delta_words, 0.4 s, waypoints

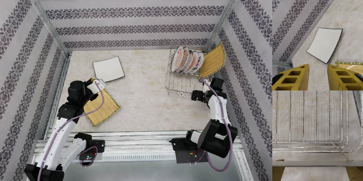R 407 856 432, 12 89 44, 98 -3 -20, 84. L -232 695 443, 21 43 88, 60 65 -46, 23. Camera 952, -1 87 49, 100 1 0

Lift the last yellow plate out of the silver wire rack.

R right 1 up 5 away 18 ccw 2 tipleft 2 open 1 L right 0 tipaway 0 open 1
